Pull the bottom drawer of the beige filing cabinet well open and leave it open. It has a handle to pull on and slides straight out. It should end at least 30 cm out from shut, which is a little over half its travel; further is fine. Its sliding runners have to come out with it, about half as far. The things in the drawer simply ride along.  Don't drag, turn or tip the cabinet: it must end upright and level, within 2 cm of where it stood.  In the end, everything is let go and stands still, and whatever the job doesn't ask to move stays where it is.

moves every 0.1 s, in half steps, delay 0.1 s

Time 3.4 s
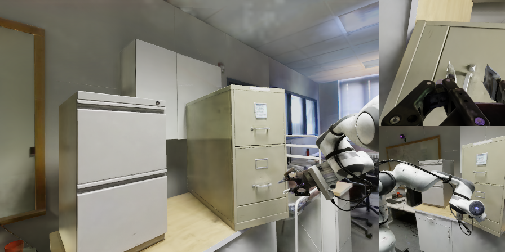C498 R608570479425543551466410526043e615499342

R523488553498518518500
R511492547498514516500
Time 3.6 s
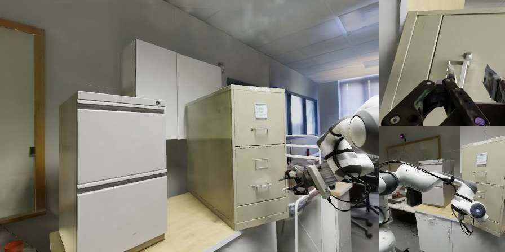C498 R609569483427539555472408528043e614500344

R506494543497514514500
R502494540497512514500
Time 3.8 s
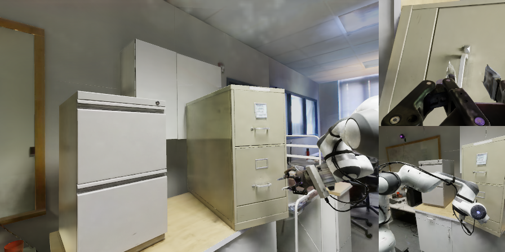C498 R610569486427537558476407529043e613500346

R502494538498512511500
R500496534497512510500
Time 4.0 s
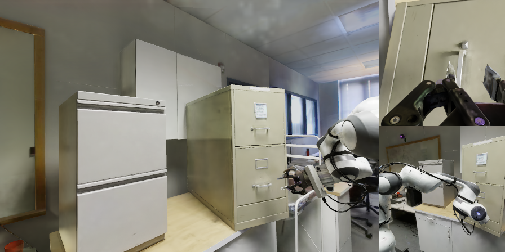C498 R610569487427536559479407530043e612501347

R499496532499510509500
R499496532499510509500
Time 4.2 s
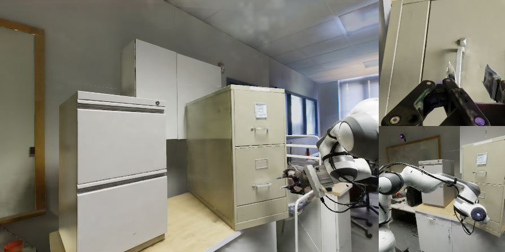C498 R610569489428534560482407531043e612501348

R499496532498512507500
R501498530498510507500
